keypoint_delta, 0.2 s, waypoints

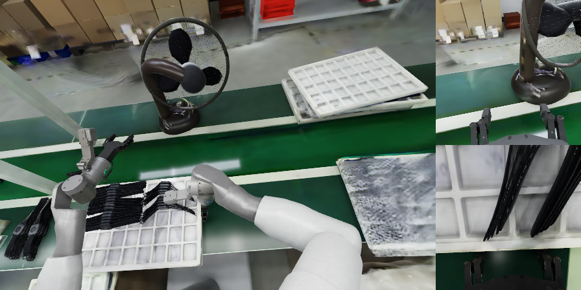R -149 744 182, -19 98 -1, -5 1 100, 72. L -460 553 427, 10 26 96, 100 -1 -10, 72. Camera 761, -11 84 54, 99 13 0

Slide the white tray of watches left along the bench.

R490495500498500501496500501
